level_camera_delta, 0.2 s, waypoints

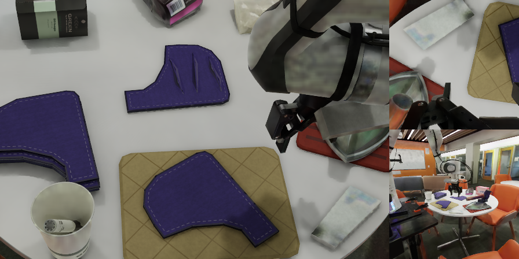R 230 746 557, -2 100 -1, -95 -2 -30, 81. Camera 871, 6 79 61, 100 -8 0

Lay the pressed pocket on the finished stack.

R480518457502485498500
